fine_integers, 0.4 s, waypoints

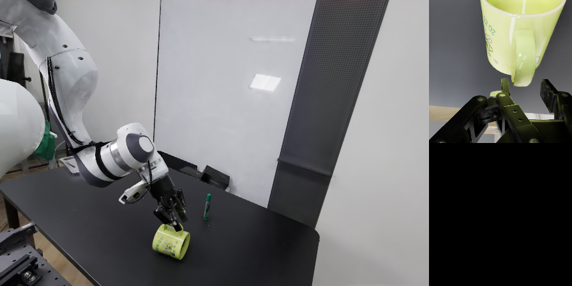R 456 -52 120, 11 -58 -81, 98 19 0, 42. Camera -14 -370 573, 85 43 -29, 48 -87 13
45574,-5230,12005,16536,20128,-5387,4150

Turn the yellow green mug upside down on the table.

44501,-3057,12798,18590,23059,-2135,4185
